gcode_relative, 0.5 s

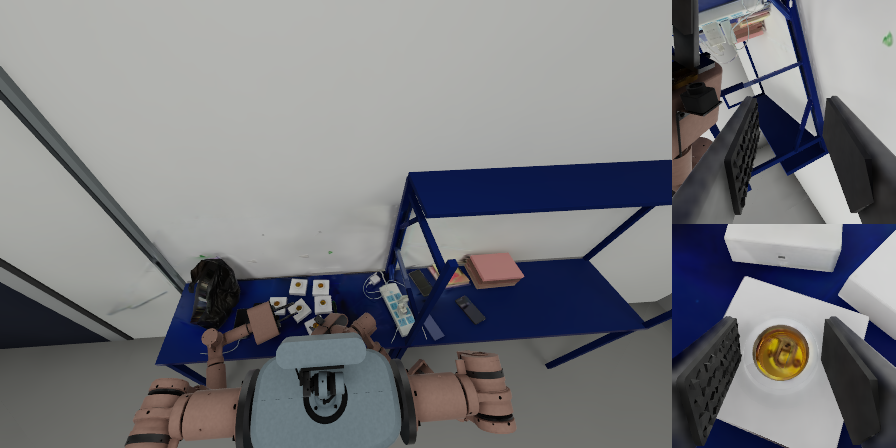R 370 55 43, 45 46 -77, 70 -71 -1, 43. L 407 148 144, 37 -93 1, 89 36 29, 36. Camera -101 -22 1219, 68 -4 -73, -6 -100 -1

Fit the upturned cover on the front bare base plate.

T1 G91 G1 X-1.6 Y-0.5 Z-2.0 A0.2 B-0.1 C0.1 S70.3
T2 G91 G1 X0.0 Y0.0 Z0.0 A0.0 B0.0 C0.0 S36.3
